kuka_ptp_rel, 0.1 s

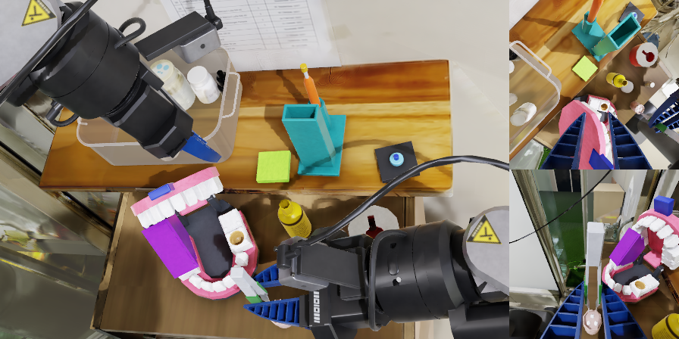R joints -54 -69 61 -110 34 -39 2, 305 13 74, -9 94 -34, 99 10 2, 19. L joints -113 54 -92 -70 -52 -78 -86, 456 81 144, 0 -30 -95, -66 -72 22, 30. Camera 151 -195 717, 42 31 -85, 14 -95 -28

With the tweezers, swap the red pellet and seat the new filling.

R: PTP_REL {A1 -0.16, A2 0.10, A3 0.38, A4 0.03, A5 0.53, A6 0.20, A7 0.23}
R: GRIP(15.4)
L: GRIP(29.8)
